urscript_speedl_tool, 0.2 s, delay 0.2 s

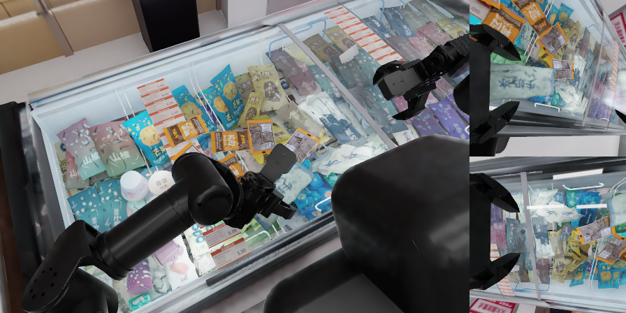R 399 665 569, -14 95 27, -42 -31 85, 94. L 109 751 342, 39 81 44, 74 1 -68, 94. Camera 757, 0 86 51, 100 0 0

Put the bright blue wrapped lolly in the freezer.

speedl(in_tool([0.000, 0.000, 0.000, 0.00, 0.00, 0.00]), a=5) # right
rq_move(0) # right
speedl(in_tool([-0.001, -0.001, 0.007, 0.00, 0.00, 0.00]), a=5) # left
rq_move(0) # left
